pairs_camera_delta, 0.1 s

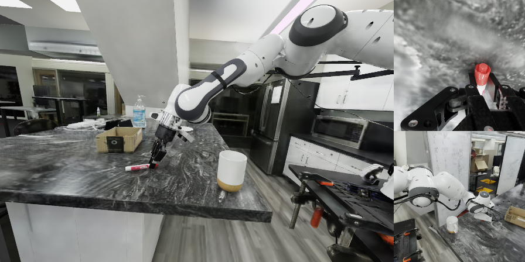R -183 135 536, -41 91 2, 44 22 -87, 18. Camera 273, 8 -98 -21

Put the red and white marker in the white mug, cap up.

position x=+0 y=-2 z=+1 rotation rx=+0.1 ry=+0.4 rz=+0.0 grip=-18
